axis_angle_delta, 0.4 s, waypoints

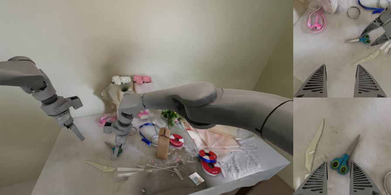R 490 207 27, 1 29 -96, 100 -5 0, 71. L 501 400 164, 12 -12 -99, -69 -72 0, 94. Base. Camera 47 26 667, 85 0 -52, -1 -100 -1

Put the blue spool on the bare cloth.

right position: 1.9 -3.4 5.4; rotation: -0.04 0.36 -0.93 3.3; gripper: 11.0
left position: 0.0 0.0 0.0; gripper: 9.6
base: 0.0 0.0 0.0
